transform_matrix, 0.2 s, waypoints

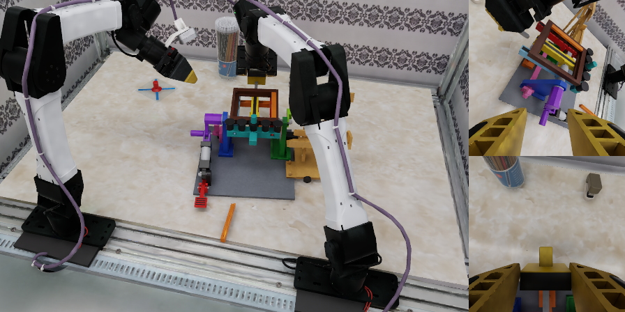R 492 -25 151, 53 8 -84, 16 -99 1, 50. L 348 112 207, 8 -78 -62, -77 -44 46, 41. Camera -433 -181 755, 69 17 -70, 23 -97 -1
right matrix: 0.833 0.157 0.531 0.492 0.137 -0.988 0.077 -0.025 0.536 0.008 -0.844 0.151; gripper: 0.050
left matrix: 0.629 -0.773 0.077 0.348 -0.447 -0.441 -0.778 0.112 0.636 0.455 -0.623 0.207; gripper: 0.041

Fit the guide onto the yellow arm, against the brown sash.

right matrix: 0.831 0.160 0.532 0.490 0.140 -0.987 0.078 -0.023 0.538 0.010 -0.843 0.154; gripper: 0.008
left matrix: 0.628 -0.774 0.079 0.348 -0.446 -0.441 -0.779 0.112 0.637 0.454 -0.623 0.207
